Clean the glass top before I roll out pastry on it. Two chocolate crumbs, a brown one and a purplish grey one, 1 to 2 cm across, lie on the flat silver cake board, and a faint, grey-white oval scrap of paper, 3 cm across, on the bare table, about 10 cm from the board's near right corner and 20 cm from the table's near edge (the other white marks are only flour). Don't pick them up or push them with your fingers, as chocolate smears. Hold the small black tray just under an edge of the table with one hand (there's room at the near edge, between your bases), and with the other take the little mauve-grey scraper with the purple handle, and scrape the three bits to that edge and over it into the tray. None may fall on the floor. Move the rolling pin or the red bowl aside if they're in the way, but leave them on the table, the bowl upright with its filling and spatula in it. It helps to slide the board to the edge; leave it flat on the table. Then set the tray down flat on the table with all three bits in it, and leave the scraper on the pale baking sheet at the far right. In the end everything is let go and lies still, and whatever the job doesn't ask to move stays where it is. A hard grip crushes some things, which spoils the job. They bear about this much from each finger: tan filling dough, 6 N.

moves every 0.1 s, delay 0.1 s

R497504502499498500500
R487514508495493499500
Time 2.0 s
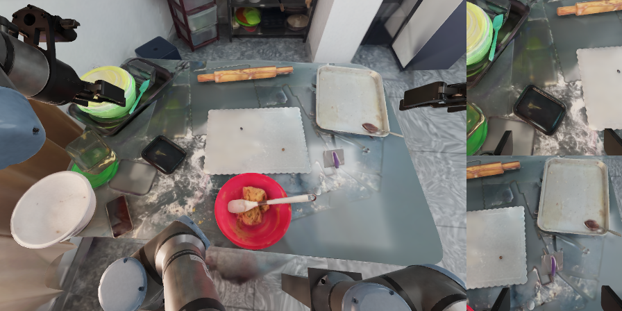C562 R591585322502586550600503492088 L423589334503589546600500494087

R472530517489485498500
R454549525482475498500
R437569531475465498500
R421586532470456499500
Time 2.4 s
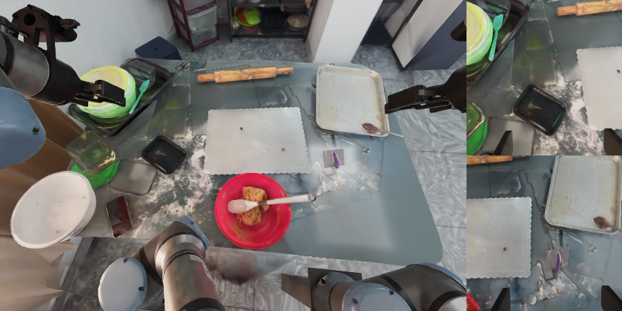C562 R586591325498590543600501503088 L423589334503589546600500494087

R409601529465449502500
R427582520472460502500
R422589513471457505500
R418594505470456509500
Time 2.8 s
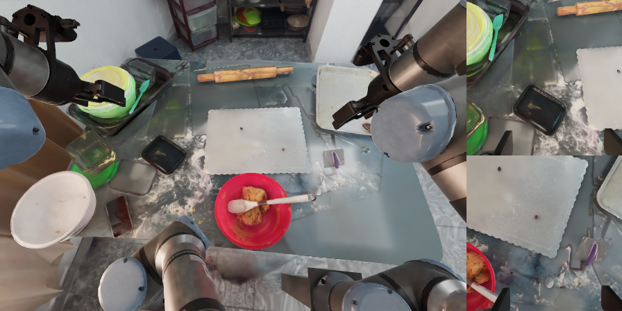C562 R566613332487598516592506539088 L423589334503589546600500494087

R411604498467453513500
R429583496473463511500
R429585489473464514500
R432583484473466515500
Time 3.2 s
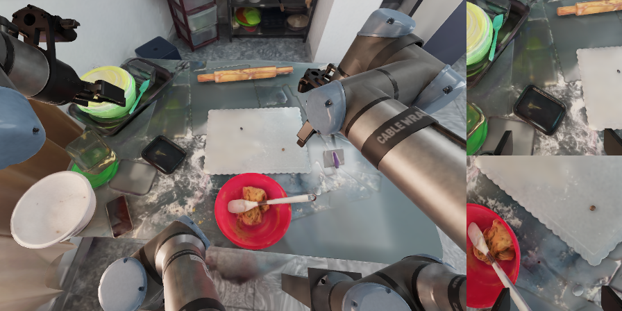C562 R547635332479597485572526564088 L423589334503589546600500494087

R432583479473467517500
R437579477475470518500
R447567478478475517500
R461551482484482513500
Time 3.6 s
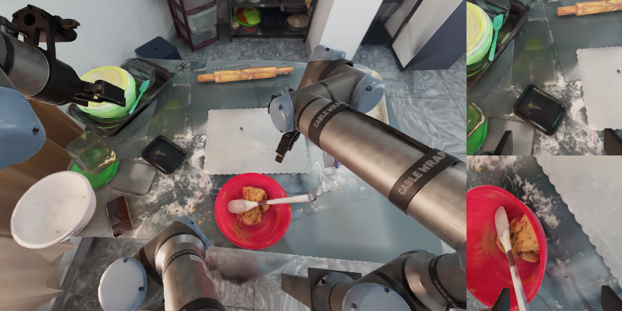C562 R531655328475587458548549573088 L423589334503589546600500494087

R474533488489489509500
R485519493494494505500
R492510496497497503500
R496504498
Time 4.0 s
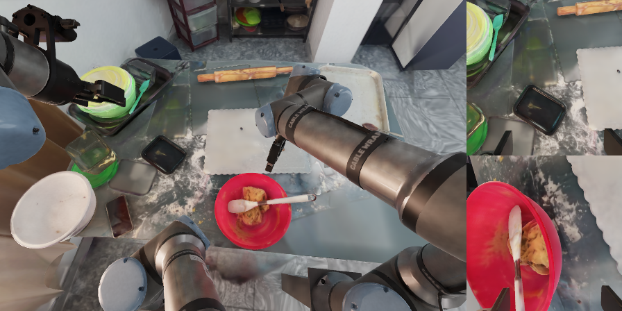C562 R524664324474580446535560572088 L423589334503589546600500494087

R498502499
hold
hold
hold
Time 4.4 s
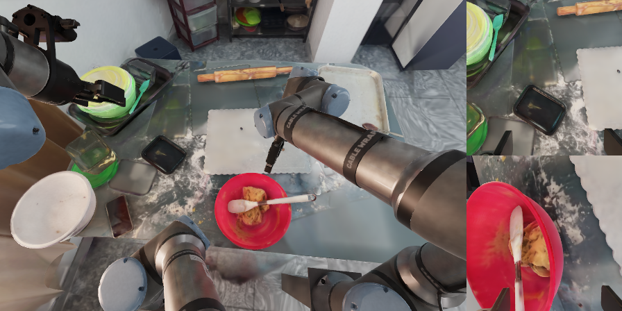C562 R523665324473579445534561572088 L423589334503589546600500494087

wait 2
R499504498501500498500
R496514493505499496500
R493526486510499493500
R491534481515500492500
R490536479518500492500
R492531482516501493500
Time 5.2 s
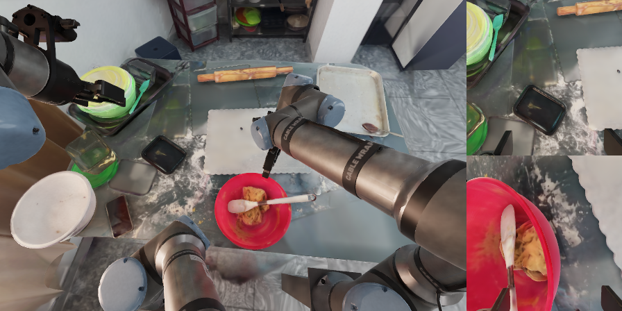C562 R522671321477584450536555576088 L423589334503589546600500494087

R494521487512501496500
R497512492507501497500
R498506496504500499500
R499502499
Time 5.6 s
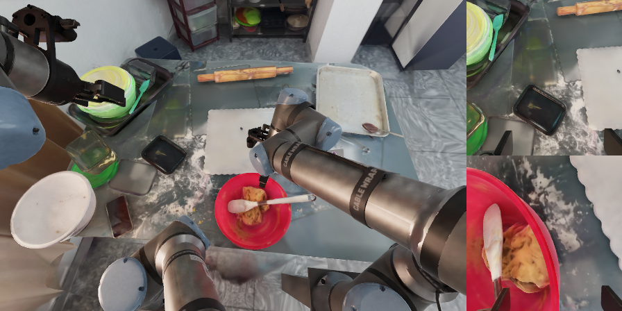C562 R520677318481589460538545581088 L423589334503589546600500494087

hold
hold
hold
hold
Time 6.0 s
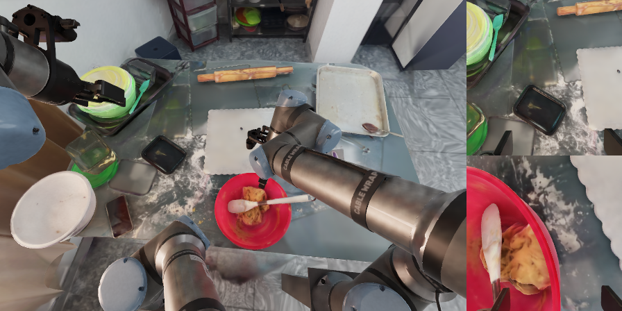C562 R520677317481590461538544582088 L423589334503589546600500494087

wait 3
R500500500500500500460
R500500500500500500460
R500500500500500500460
hold
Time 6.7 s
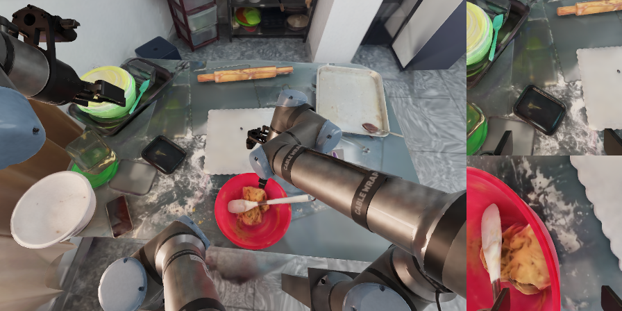C562 R520677317481590461538543582081 L423589334503589546600500494087

R500500500500500500460
R500500500500500500460
R500500500500500500460
R500499500500500500460
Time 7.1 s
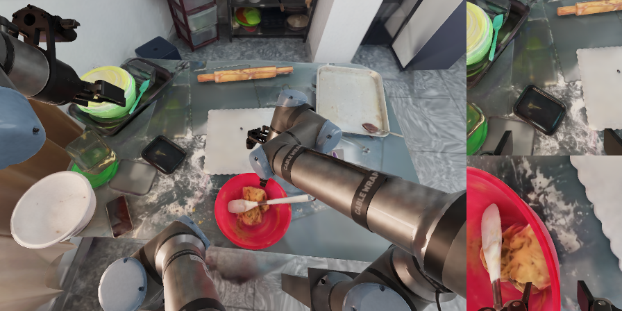C562 R520677317481590461538543582043 L423589334503589546600500494087

R500499500500500500463
R500499500500500500476
R500499500500500500490
R500499500500500500492
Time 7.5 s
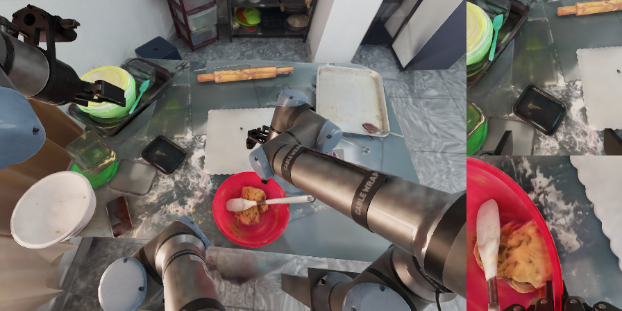C562 R520677317481590461538543582009 L423589334503589546600500494087

R500493500500500500492
R500488500500500500492
R500482500
R500485500
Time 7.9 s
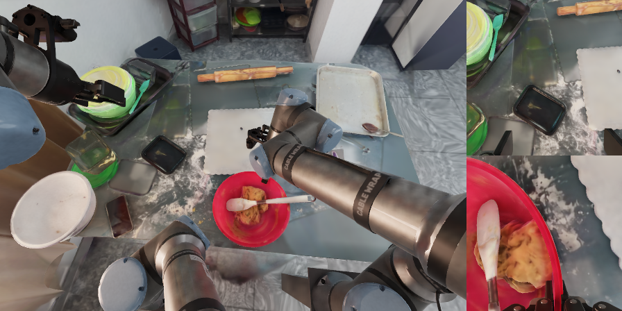C562 R520676317481590461538543582009 L423589334503589546600500494087

R500483500
R500481500
R500479500
R500483500
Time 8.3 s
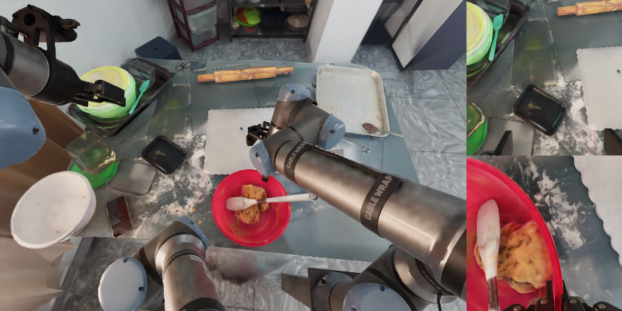C562 R520671317481590461538543582009 L423589334503589546600500494087

R500488500
R500493500
R500496500
hold
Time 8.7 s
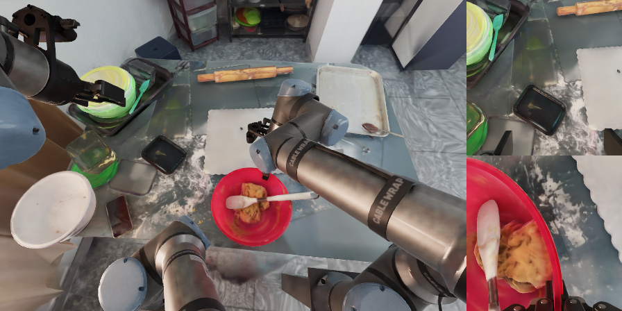C562 R520668317481590461538543582009 L423589334503589546600500494087

hold
hold
hold
hold
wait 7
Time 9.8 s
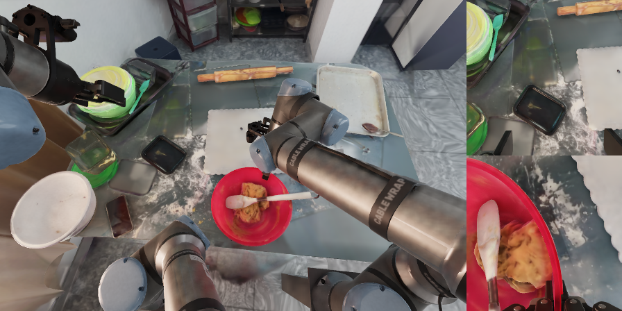C562 R520668317481590461538543582009 L423589334503589546600500494087

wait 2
R504500502
R515501509500502500492
R532501518501505500492
R555502530502507500492
R579502538503510500492
R603503543503512500492
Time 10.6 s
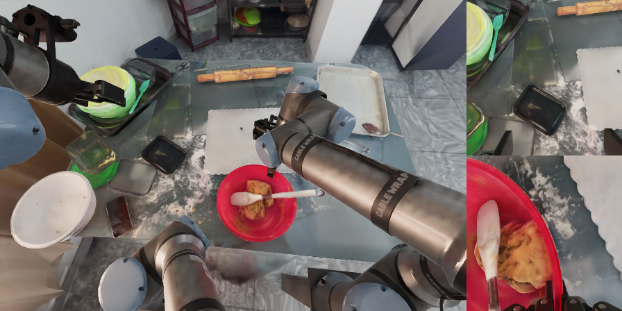C562 R527668321480590462541543581009 L423589334503589546600500494087

R626504542503515500492
R603503531502512500492
R618503524503513499492
R632503514503514499492
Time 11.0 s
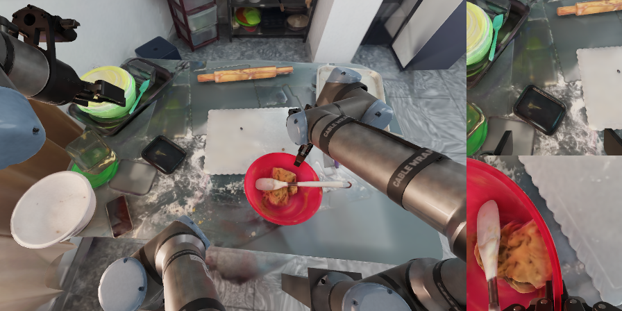C562 R552669331476591466549541577009 L423589334503589546600500494087

R608502509502511499492
R626503499502513499492
R638503487501514499492
R612502486501511499492
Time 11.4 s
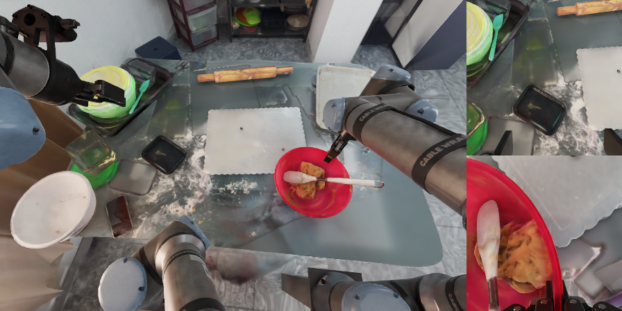C562 R581670334474592471557539572009 L423589334503589546600500494087

R624502473501513499492
R629502460501513500492
R602502465501511500492
R608502454501512500492
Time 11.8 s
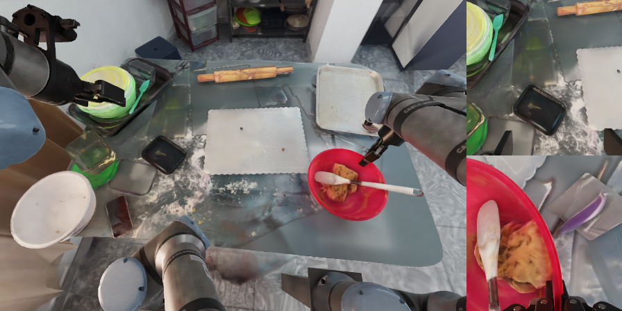C562 R611671329471592474565538566009 L423589334503589546600500494087

R605502445500512500492
R605502437500512500492
R597501434500511500492
R581501439500509500492
